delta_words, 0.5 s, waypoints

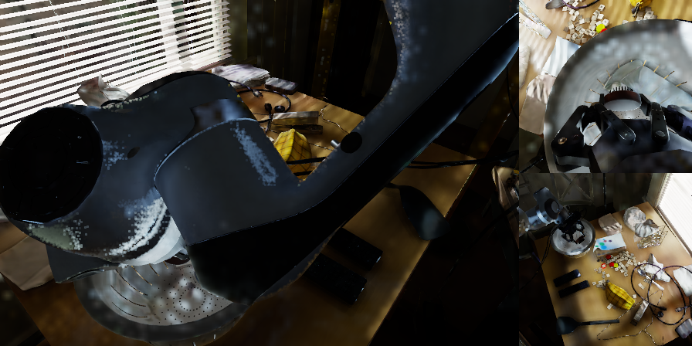R -121 419 328, 0 86 51, 93 19 -31, 64. Camera 529, 0 65 76, 100 -1 0

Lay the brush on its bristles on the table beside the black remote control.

R right 44 up 72 near 10 tipnear 1 close 39
